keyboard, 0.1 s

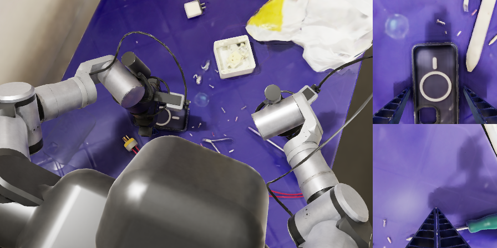R 271 1243 318, 25 94 24, 69 0 -72, 4. L -76 1272 350, 33 94 -5, -14 0 -99, 95. Camera 1284, 0 97 25, 100 0 0

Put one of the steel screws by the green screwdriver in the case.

R> a19 r4 w1 i1 q1 x2 L> a6 r13
